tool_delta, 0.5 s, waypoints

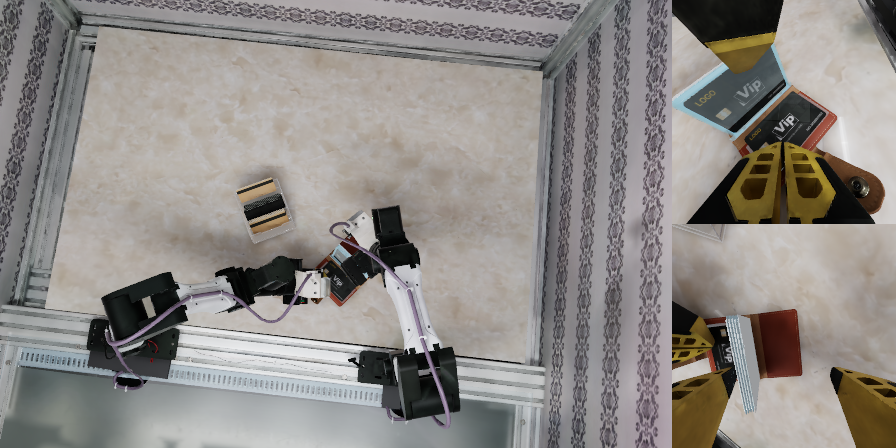R 71 1385 185, -23 96 18, 77 6 64, 93. L -34 1432 129, 78 61 9, 0 15 -99, 0. Camera 1451, 0 98 18, 100 0 0

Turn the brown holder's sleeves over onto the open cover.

R504499497494501500500 L492503500499497499500
